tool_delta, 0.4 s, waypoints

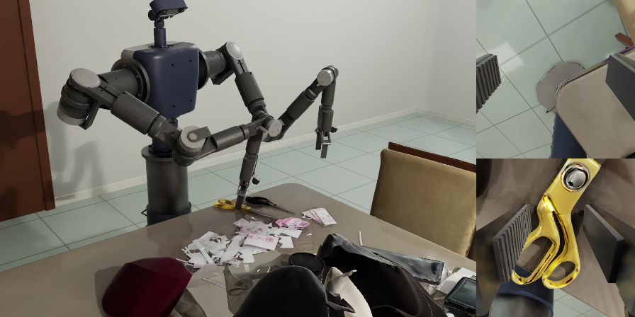R 5 843 1827, -21 98 4, -17 1 -99, 41. L 333 737 2075, -5 100 7, 11 8 -99, 74. Camera 863, 0 34 94, 100 0 0

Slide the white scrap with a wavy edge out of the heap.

R507509468500501505503 L500500500500500500500
